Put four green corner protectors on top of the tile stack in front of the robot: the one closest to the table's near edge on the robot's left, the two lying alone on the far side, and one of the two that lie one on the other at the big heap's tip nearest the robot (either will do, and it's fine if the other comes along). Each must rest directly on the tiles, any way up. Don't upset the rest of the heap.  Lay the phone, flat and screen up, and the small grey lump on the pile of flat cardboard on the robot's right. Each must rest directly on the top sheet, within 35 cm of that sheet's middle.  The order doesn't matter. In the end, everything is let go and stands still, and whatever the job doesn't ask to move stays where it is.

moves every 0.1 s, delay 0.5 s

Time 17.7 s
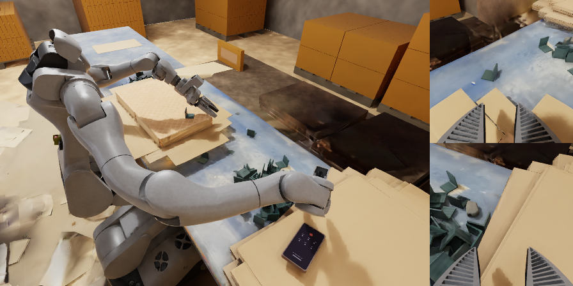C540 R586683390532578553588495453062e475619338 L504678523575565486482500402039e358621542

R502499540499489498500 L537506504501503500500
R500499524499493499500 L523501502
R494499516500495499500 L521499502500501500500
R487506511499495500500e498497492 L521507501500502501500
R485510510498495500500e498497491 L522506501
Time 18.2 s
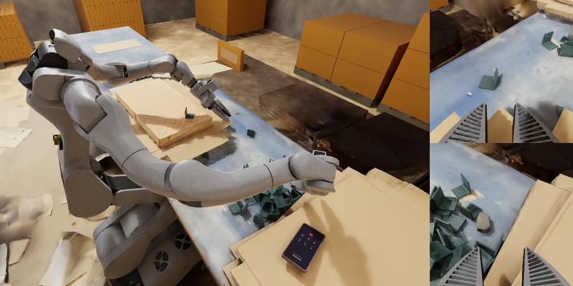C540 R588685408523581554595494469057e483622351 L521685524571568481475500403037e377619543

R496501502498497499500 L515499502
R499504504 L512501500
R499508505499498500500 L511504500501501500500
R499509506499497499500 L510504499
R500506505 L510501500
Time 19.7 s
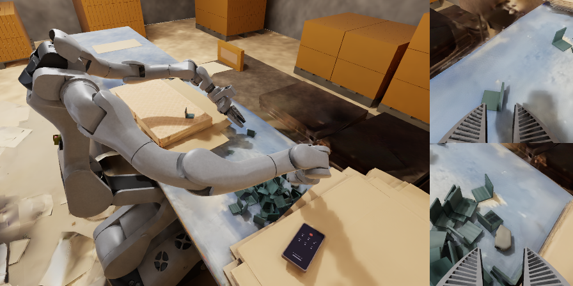C540 R583694421515583554598493484057e486621357 L537694523567571479470500405037e398615538

L501498501
L501499501
hold
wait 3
R503506508494500501492 L509503495500497499507
R506513516489500501492 L517507489499494498507
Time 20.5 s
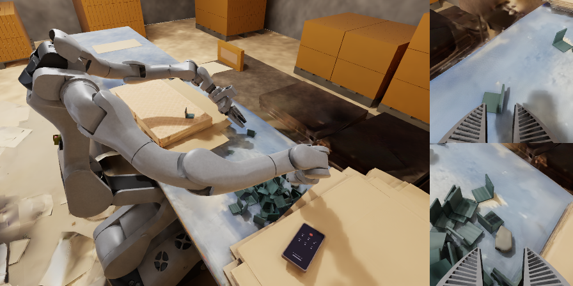C540 R583694421515583554598492484057e488622361 L538694523568570479470500405037e399616536

R506513524489500502500 L517517485498493498500
R506517521488501502500 L515524488498494499500
R505516519494501501500 L513522490498497499500
R503513518 L512518493
R502513509 L508515494
R500511507 L507509495
R500506504 L506504497
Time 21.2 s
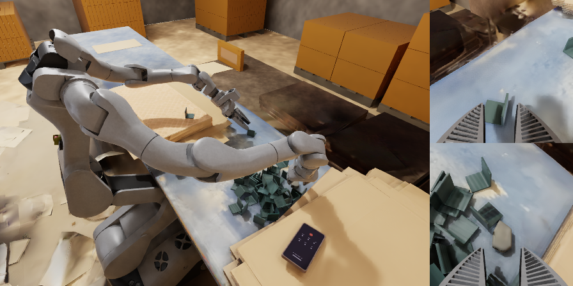C540 R585704426514592537598491485048e491621372 L546700521572568485479501402043e403619532

R500503502 L504503497
R500501501500500500473 L502501497500500500464
R500500501500500500473 L500500497500500500464
R500500501500500500489 L500500498500500500483
R500500500500500500490 L499501499
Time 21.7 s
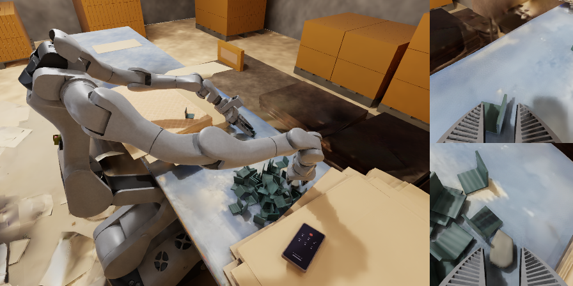C540 R586709430514592537598492484048e492621381 L549705520572568485480500402043e407621528

R500500500500500500491e502496498 L499502499
R500500500500500500491 L499502499
L499502499
hold
L498497500
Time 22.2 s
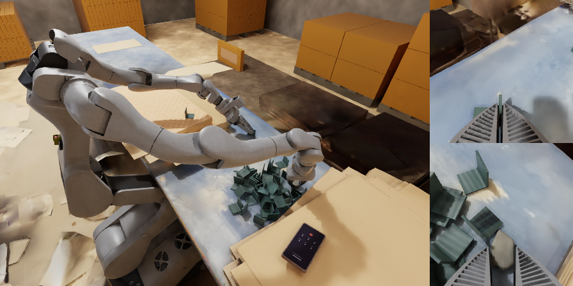C540 R586709430514592537598492485032e492621381 L550705519572567485479500402004e408620528

L496493501
R500496500 L490481503
R500492500 L485473504
R499483500 L481468505
R500473500 L478466506500499500500
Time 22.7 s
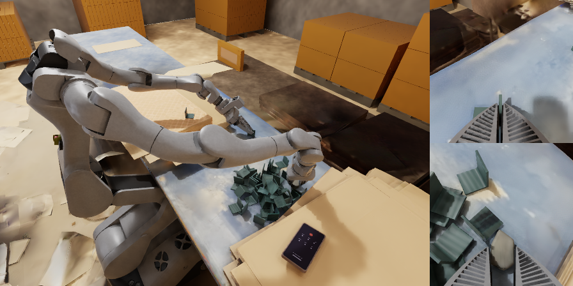C540 R586709430514592537598491485032e492621380 L550705519572568485479500402004e406620529

R502474499 L485480504
R502481499 L494496501e495504500
R501486499500501500490e503490491 L498501500
R501488499e503490491 L500500498
R505487498501502499490
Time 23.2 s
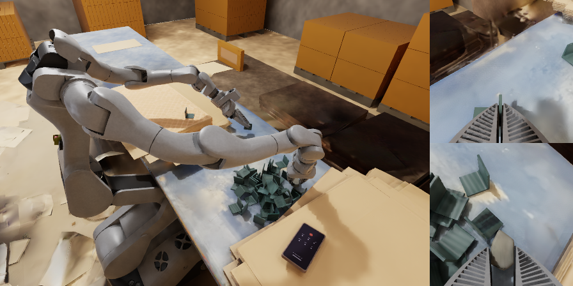C540 R586704430513592536599492485032e493619378 L543691520572567485480500402004e400620534

R503490500
R501494500
R500494500
R500492501
R500493501500501501490
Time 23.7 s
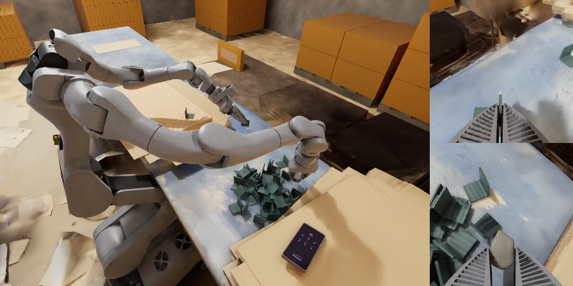C540 R586697429514592537598491484032e494616374 L541690521572568486481500402004e397621535

R500495501
R500498501e501495497
Re501496496
R504495500
R502497500
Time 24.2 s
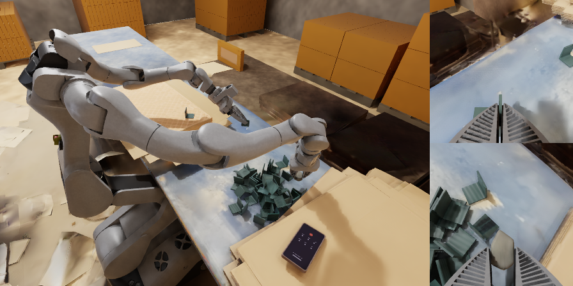C540 R586694429514592536598492483032e494614372 L541690521572568485481500402004e397621535

hold
hold
hold
hold
hold
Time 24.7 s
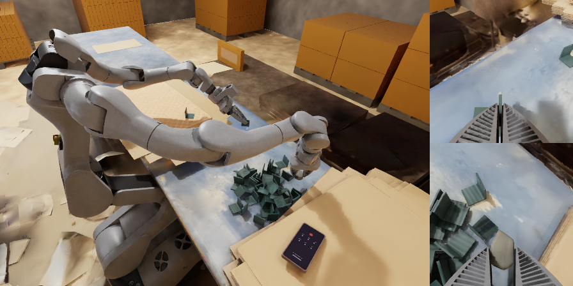C540 R587694429514592536598492482032e494613372 L541690521572568485481500402004e397621535

hold
R501493497500502499490 L493488501500499500500
R502485495500503499490 L485477503
R503483489500504500490 L477476505500498501500
R504483487501504500490 L474478507500497501500
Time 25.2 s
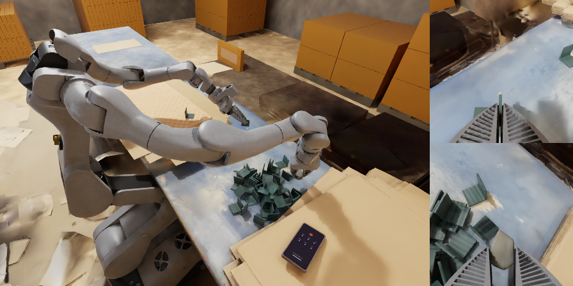C540 R586694429514592536598492482032e495613372 L541690521572568485481500402004e396621536

R504486490501503500490 L478484505
R504489485500504501490 L476487504500498502500
R506489481500506501490 L473484506500497501500
R508491476500507500490 L469485506501497501500
R507492476500507500490e499492486 L466490506500497502500e475498508
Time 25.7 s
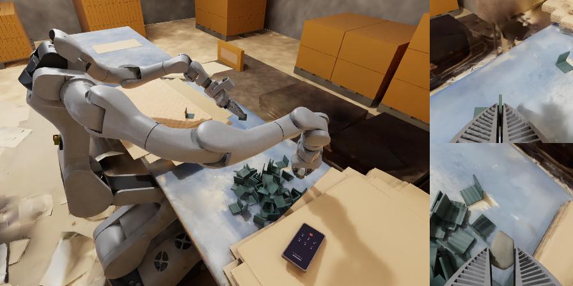C540 R588688425516592536597491478032e495611369 L534678523573567488483500401004e390621538

R507493476500507500490e498492486 L465493505500497502500e472496508
R510490475500507499490 L465493512501496501500
R508493475500507499490 L464497509501496501500
R507494476500507500490 L463502506500497502500
R507496475500508500490 L462504505499497502500e465495504
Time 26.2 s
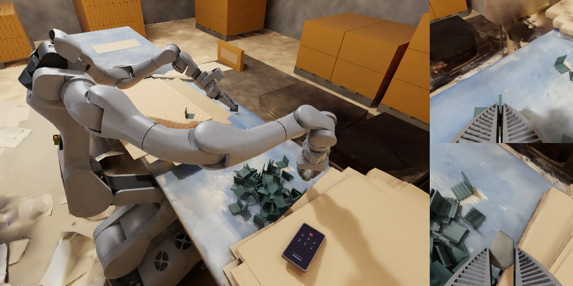C540 R590684416518592534595493469032e494608365 L522668525574567490488499401004e380623540

R507495475500508500490 L462504507500497502500e461489505
R506496475500508500490 L463502513501496501500
R506496475500508501490 L463504510501496501500
R507497474500507501490 L463507506500497501500e459486499
R507496475500507500490 L462508505499497502500e456477500
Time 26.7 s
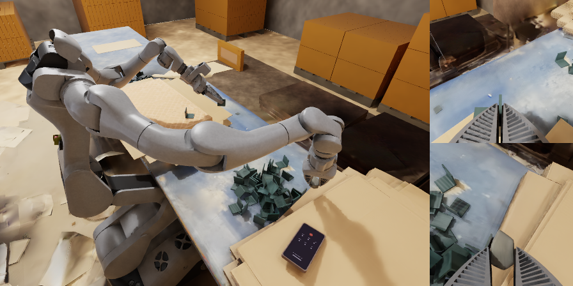C540 R594681404523592532590491458032e494606360 L505664529574567495494499400004e366624541

R507496476500507500490 L462505510500496502500
R507496475500507500490 L462506509501496502500
R507496476500507500490 L462508505500497502500e458478490
R508496475500507500490 L462510503499497502500e457476488
R508500476500506500490 L461511504499497502500
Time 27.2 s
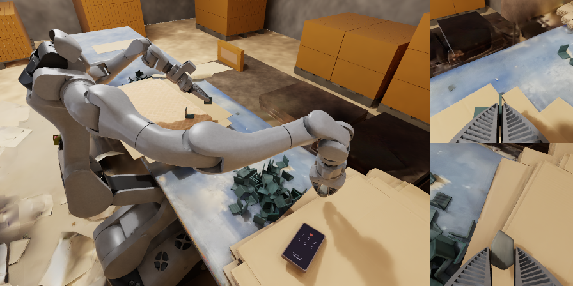C540 R597679392527592528585492447032e493605358 L487662534574567500501500400004e347619541

R507505479501505500490 L460513501498498503500
R505513485501505500490 L460514501498498503500e466498480
R503520489500505500490 L461512502499498502500e465495478
R500524495 L465519501499498502500
R499522498 L472522499498498502500
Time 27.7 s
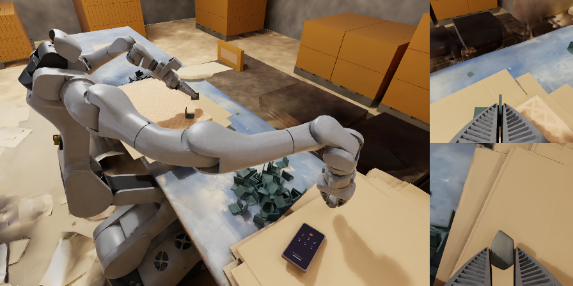C540 R601678380530592525578492438032e493604358 L470660541575566507508501400004e327611536

R499518499 L478518499498499502500e480494486
R499510500500500500526 L485516499e485487491
R499505501500500500526 L491518498
R499503500500500500518 L494515498
R499502500 L496511499
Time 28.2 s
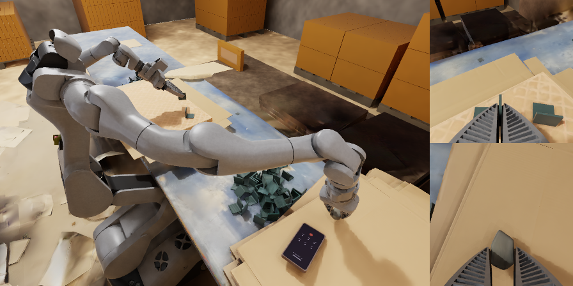C540 R603686374532592523574491433032e493606359 L454664544574567510512501401004e312611527

L497509498
L498508498e497493499
L498507498e497492500
R500501500 L497508500
L498506501
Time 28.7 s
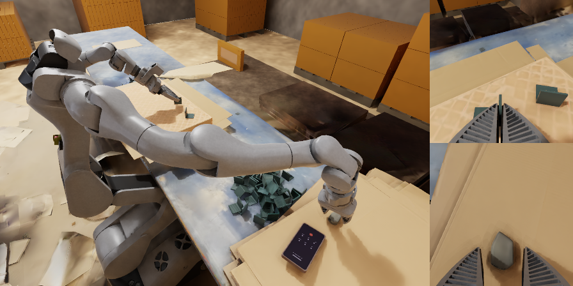C540 R603689374532592523574491434057e493608360 L449670544573568510512501401004e307609523

L499505500499499500526
L499505500499499500526
L499504500499499500515
L499503500
L500502500
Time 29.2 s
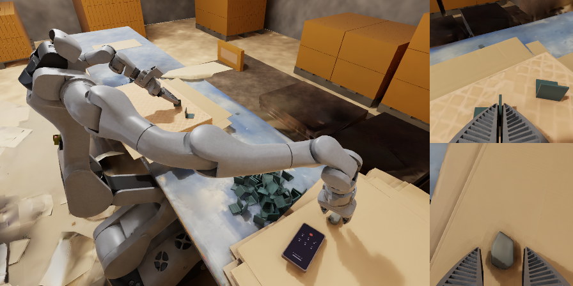C540 R602689374532592523574491433057e493608360 L449672544573568509512501401004e305608522

L500502499
L500502499
hold
hold
hold
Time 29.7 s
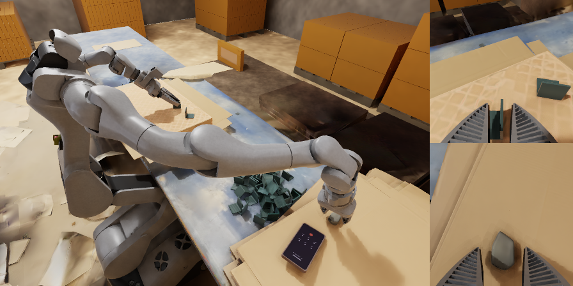C540 R602689374532592523574491433057e493608360 L448673544573568510513500401029e305609522

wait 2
R498492499500498501500 L493489501500498500500
R497484499499497502500 L486479501500496501500
R495475502498495503500 L477480504500494501500
R492469506497493503500 L472483507501493501500
R490471510497493502500 L467492509500493502500e478488479
R487476511497493502500 L466499511499493502500e477483478
R483483510497493503500 L465506510499492502509
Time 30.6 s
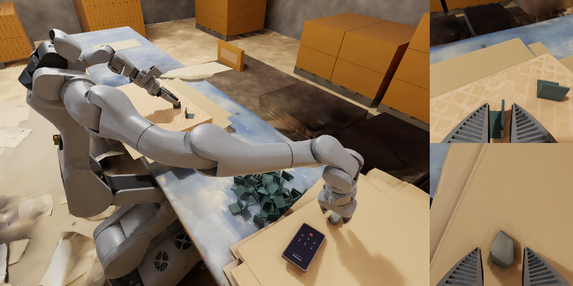C540 R601687373530593523575492435057e493606360 L446669544572568511516499401029e303608519

R482486511497493503500 L465506511499491502509
R480491512496493503495 L465506513499490502509e481489474
R480494513496493503495 L465506513499490501505e481484474
R479497513496492503494e498489491 L465507512499490501507
R478497513495492503500e498488492 L465506514499490502506
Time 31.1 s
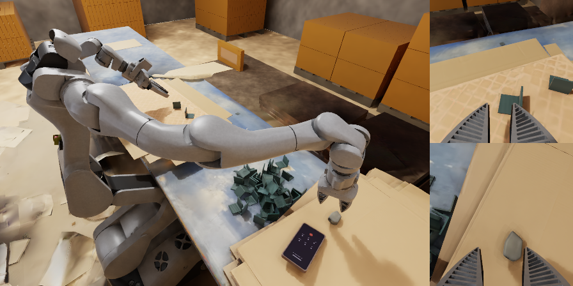C540 R595675378522595521584493446057e494601359 L431664551569569521529500404033e294606510

R482490514496492502500 L466504515499489502508
R479495514496492503500 L465505514499489502505e489487477
R478500512495492503494 L465505514500489502507e489484477
R477501512495491502494 L465505513499489502506
R477500511495491502495e498489494 L466504513499489501508
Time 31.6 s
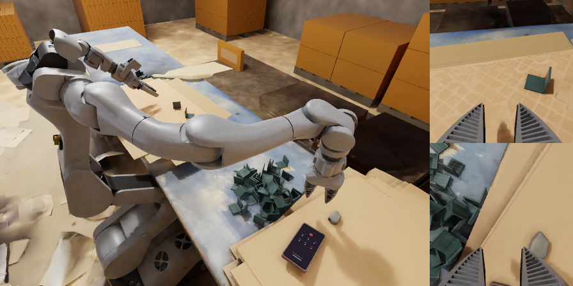C540 R585673384514598516591494459049e493598355 L415665558563570532546500411045e286602497

R478500510494491502500e499486496 L466504515499489501505
R482495514495491501500 L466503516499488501507
R480496515496491501500 L465503516499488501505e495491484
R477500512495491501495 L465503516500488501508e496491485
R477501511494491501495 L465503516499488501506
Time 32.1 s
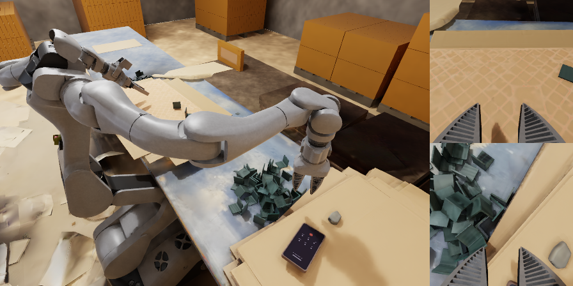C540 R573675390507599508597496474043e493595352 L398667566554572543562500422056e282598487

R478501510494491501495 L466503515499488501507
R478501511495491501500 L465503516499488501505
R478502511495491501500 L465502516499489501507
R477503509494491501500 L465502517499489501505
R477503508494491500500 L466503516499488501500
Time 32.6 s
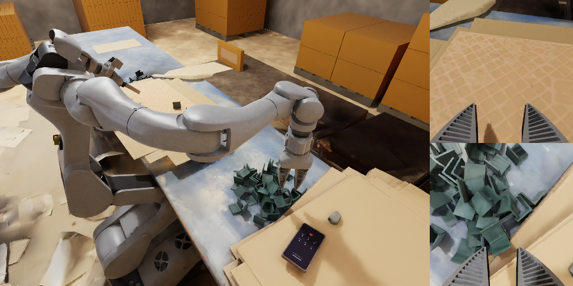C540 R562675396504600499599496491037e492590351 L381669573543574552577500436066e280596479

R477503508494491500500 L466502515500488501500
R475506507494492500500e502487503 L466502515500489501500
R476505507495492500500e502485504 L466503515499490500500
R479502508496491499500 L465502516499490500500
R478504507495492499500 L465502516499490501500
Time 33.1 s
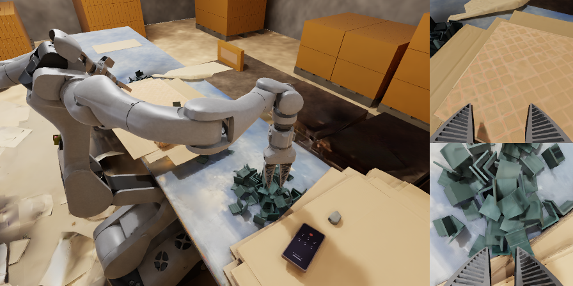C540 R551677401504599489600497508034e493587352 L364671581531575558588500453074e280595475

R477508504495492499500 L466502516499490501500
R477509502495492499500 L467502516499490500500
R476510501495493499500e503487509 L467503516500491500500
R476510501495493499500e504485512 L467503516500492501500
R490500503497496499500 L480501510500495501500e499494502
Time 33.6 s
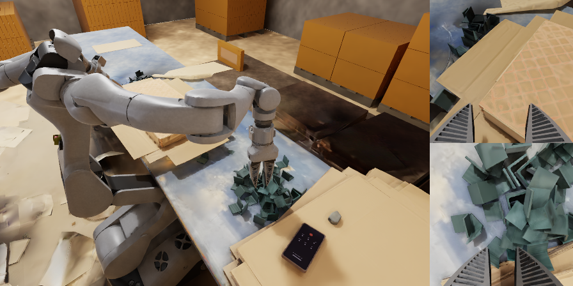C540 R539681404506598480597499522034e494582354 L347672589519577561595500470074e279595474

R489503501498497500500 L484502509500496500500e500494503
R486506499498497500500 L481505509500496500500
R483508499497497500500e503493509 L480506510500496500500
R488506498498498500500e503490509 L488503506
R496502500498498499500 L493504506500498500500
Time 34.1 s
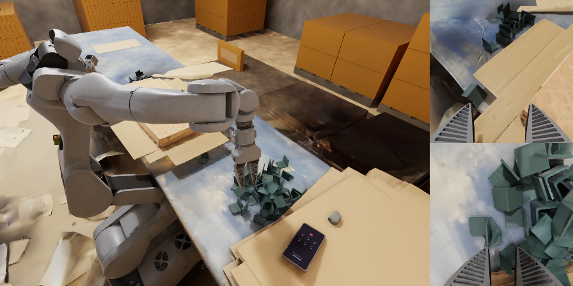C540 R529685405510596474594499534034e495579357 L333674596510577563599500484074e279594475

R495503500 L494506506500498501500
R492505498498499500500 L494506507500498501500
R492505498 L496504506
R494504498499499500500 L496503505500498500500
R494504498e501494504 L497503504
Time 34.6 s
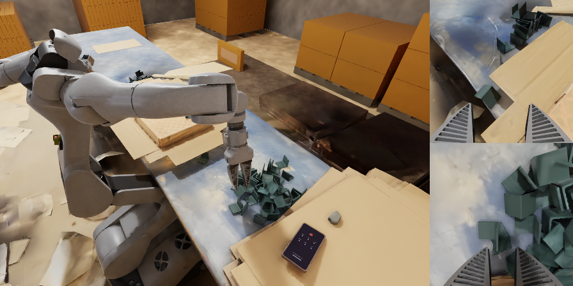C540 R524687406512595472592499538034e496577360 L326677599507578562599500489074e279593476

R494504498499499500500e501493505 L498503503
R499501500 L498503504
R497502499 L497503504501499500500
R496502497 L498501503
R496501498 L499500502
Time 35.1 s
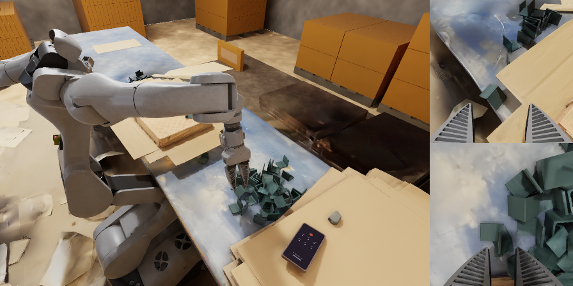C540 R521690406513595471592500540034e497577362 L323679601504578562600500493074e280595478

R497501498e500495502
R498501498e500495502
hold
hold
R499500498
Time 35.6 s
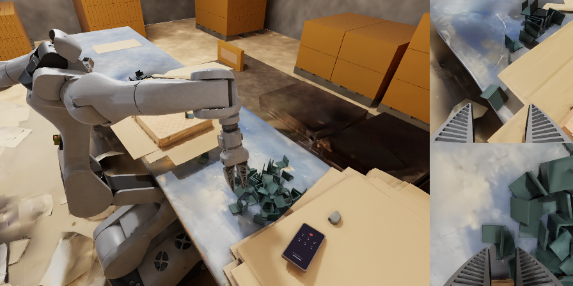C540 R520690406514595471591499541034e497576364 L323681602504578562600500493074e280595478

hold
hold
hold
hold
hold
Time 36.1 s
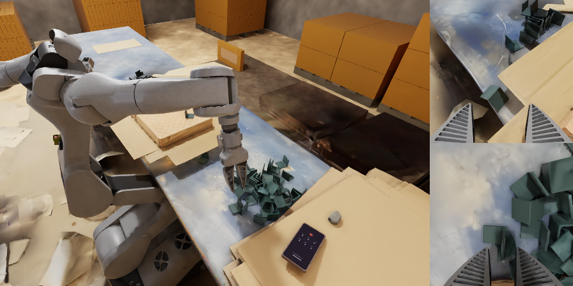C540 R520690406514595470591500541034e497575363 L323681603504578563600500493074e280595479

R503503496506498503491 L495500509498507500500
R506506492513496506491 L490500518496514500500
R507502494517497508500 L487505517494517502500
R507499498518497508500 L490510513494519503500
R509499499518497508500 L492513511494519503500
R508499499518498508500 L492514511494519503500
R508500498518498508500 L494516510494519503500
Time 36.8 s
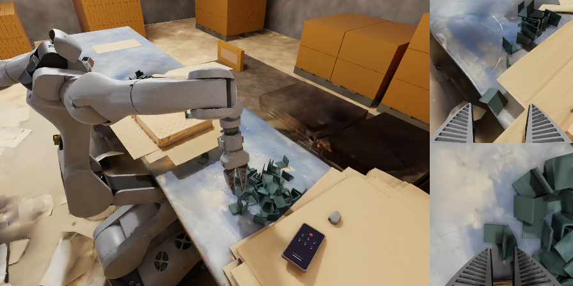C540 R521693402510597477590501544025e493576355 L321680607511579561599499484074e280592482

R507501498518497508500 L495518509495519503500
R506505499517497509500e485517490 L498522508495519504500e519499536
R506506501516497508500 L500525508496519504500e521508536
R500513500514497508500 L508527509498511501500
R495518501513497509500 L509529509500503500500
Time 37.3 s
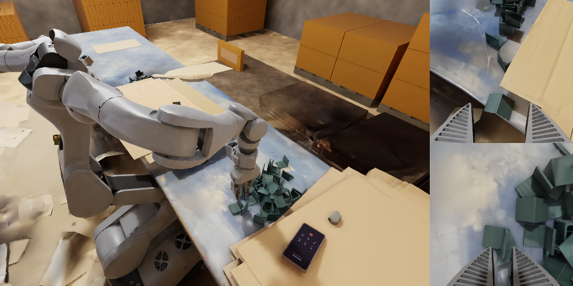C540 R523695399495600507587501549025e478583333 L317686613526585546587500452074e285582498

R494521501506498506500 L509525507
R492525499 L508520507
R493518503 L507515506
R495513503 L507510505
R497507503 L503504509
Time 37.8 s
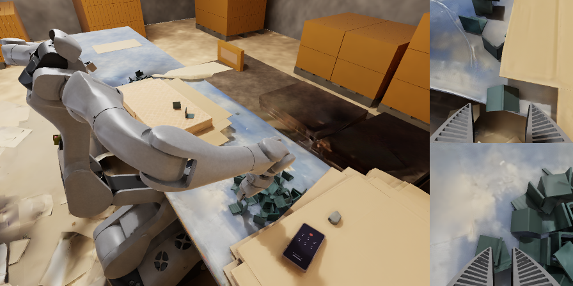C540 R525698402479591535584498554025e474589330 L316701616531589534574501433074e293582512

R498504502 L498500514
R500501502500500500481 L497498516
R500500501500500500481 L497498516
R500500501500500500494 L496499516
L495499517
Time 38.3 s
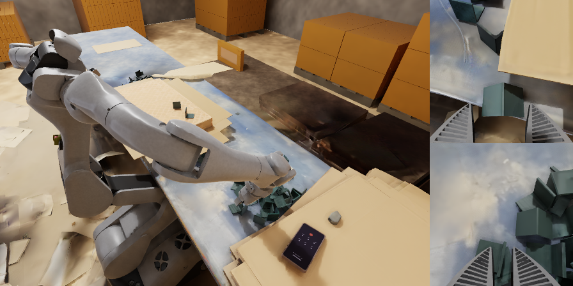C540 R522706402477591534584500554025e478589333 L317709618531589535574501433074e296588517

R500497501 L496498517
R500494501 L496497518
R500482502 L496496521
R500500500 L500500500
R500500500 L500500500500500500500
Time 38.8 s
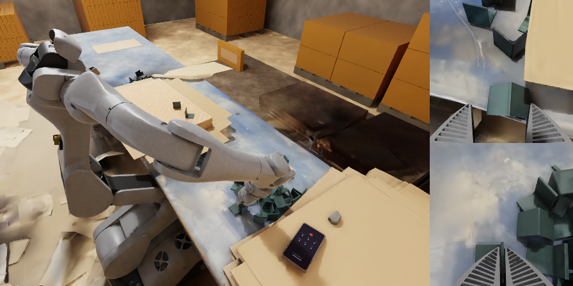C540 R522706403477591534584501554004e478589333 L313710625531589534574500433076e302590522

R496499497 L500498501
R499497499 L502498501
L503499501
R499501498 L503499501
R499501498 L504499501
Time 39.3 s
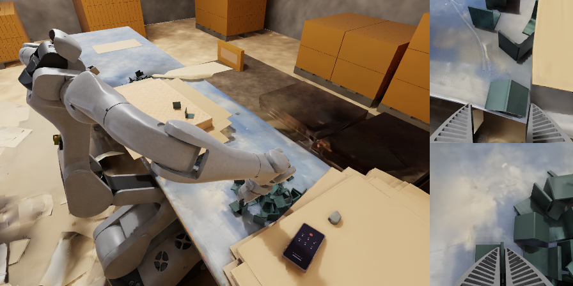C540 R522704403477591535584500554004e477588332 L312709626531588535574500433076e303590524

R499501498 L503499500
R499501498 L502499500
R499501498
hold
hold
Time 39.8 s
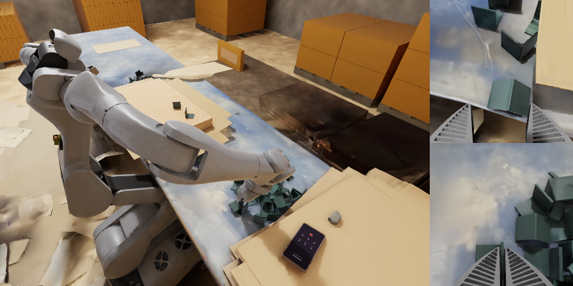C540 R522703403477591535584500554004e477589332 L312708626532588535574500433076e304590524

hold
R500486501 L499491500
R499473503 L497482500
R498462514 L492481496
R495459521 L489481495
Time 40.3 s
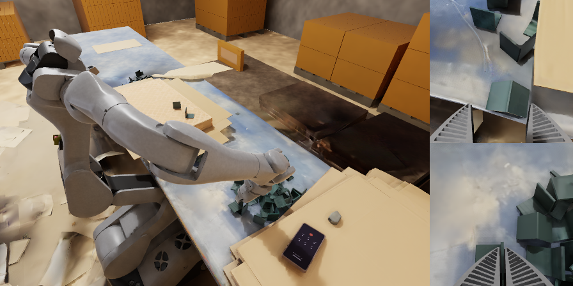C540 R522703403477591535584500554004e476589331 L313708626532588535574499433076e303589524

R493465527 L490484495498498502505
R491472530 L491486496498497502505
R487481530 L491489496498492502500
R485487531 L490491497497487502500
R486490532 L493493495496486501500
R484494532 L494493497496486501500
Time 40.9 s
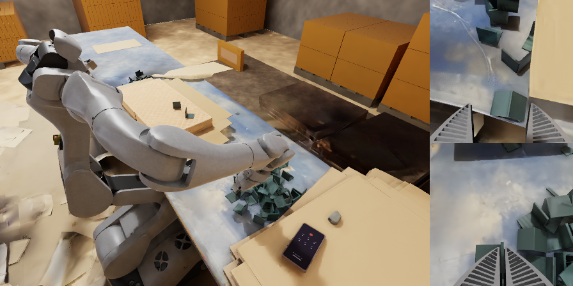C540 R518688408477591534584501554004e473588329 L312697627533587536575499434077e301585521

R482496531 L494493497496486501500
R481497529 L496493498496485501500
R481497529 L498493499496485501500
R481497529 L500493500497486500500
R480497529 L500492501497486499500
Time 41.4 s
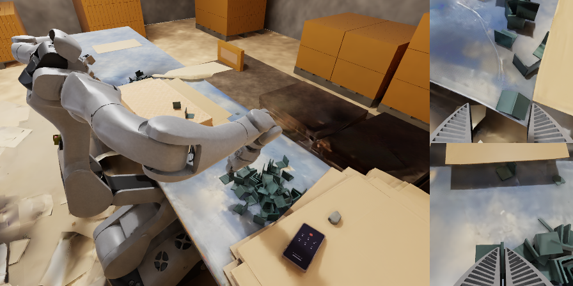C540 R511681424477591535584500554004e476584332 L309691627524590538587498450080e298581519

R479498529 L499492501497486499500
R479498528 L502492502497486499500
R479498528 L505493503497486499500e511500510
R479497528 L509495503497486499500e512499511
R478498528 L505499501497486500500
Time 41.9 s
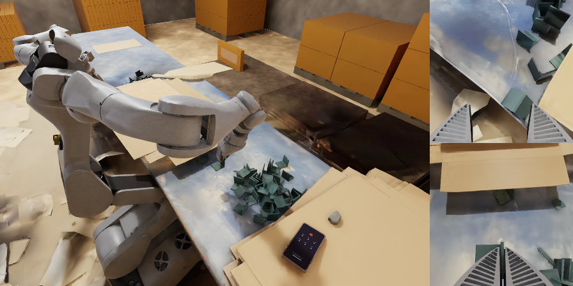C540 R503679439477591535584500554004e483576338 L307687627513592537597497475080e299582519

R478498528 L507500500497486499500
R478498527 L509499501497486498500
R478497527 L510499500497486498500e509495508
R477497527 L509499501498485499500e507491506
R477497527e511502527 L499504497497485502500
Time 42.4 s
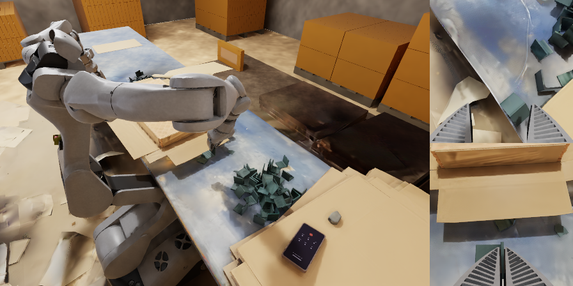C540 R493676455477591535584500554004e490571349 L309685628504594534600495501080e303583523

R477498527e510504528 L501503496497486501500
R475500525 L504504498497486499500
R476498526 L504507499497486499500e508491506
R478497527 L503508501498486499500e509489506
R477497527 L496512498497486500500
